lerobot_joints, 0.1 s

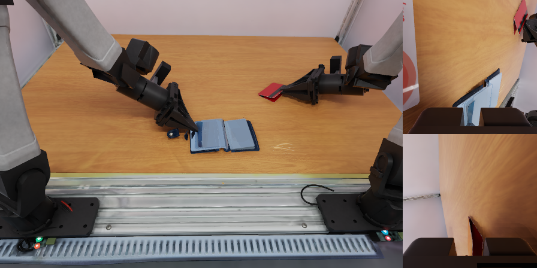R joints -15 121 47 25 -61 47, 377 -238 20, 54 76 -36, -23 -27 -93, 6. L joints -28 107 41 9 46 -46, 217 29 22, 1 -81 -58, 6 -58 81, 0. Camera -196 31 425, 70 -3 -71, -3 -100 2
{"right_j1.pos": -15.3, "right_j2.pos": 120.7, "right_j3.pos": 47.5, "right_j4.pos": 25.3, "right_j5.pos": -61.4, "right_j6.pos": 47.4, "right_grip.pos": 9, "left_j1.pos": -27.7, "left_j2.pos": 106.8, "left_j3.pos": 41.5, "left_j4.pos": 8.8, "left_j5.pos": 46.1, "left_j6.pos": -45.6, "left_grip.pos": 0}

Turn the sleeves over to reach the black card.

{"right_j1.pos": -15.2, "right_j2.pos": 121.0, "right_j3.pos": 48.0, "right_j4.pos": 25.2, "right_j5.pos": -61.4, "right_j6.pos": 47.5, "right_grip.pos": 16, "left_j1.pos": -28.3, "left_j2.pos": 107.8, "left_j3.pos": 41.8, "left_j4.pos": 8.1, "left_j5.pos": 44.9, "left_j6.pos": -45.9, "left_grip.pos": 0}
